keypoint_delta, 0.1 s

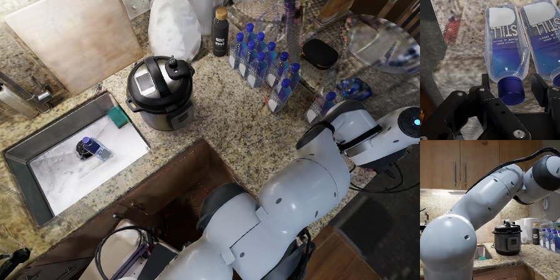R 569 741 322, 39 88 27, -59 1 80, 52. Camera 1068, 0 92 39, 100 0 0

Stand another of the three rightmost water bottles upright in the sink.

R509503508506496502501495509
